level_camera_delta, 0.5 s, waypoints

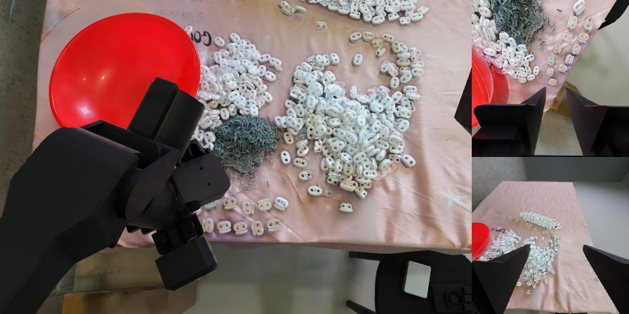R 244 269 163, 0 63 78, 100 0 0, 86. L -116 464 53, 1 100 1, 44 1 -90, 29. Camera 555, -7 96 28, 100 7 0

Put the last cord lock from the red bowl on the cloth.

done
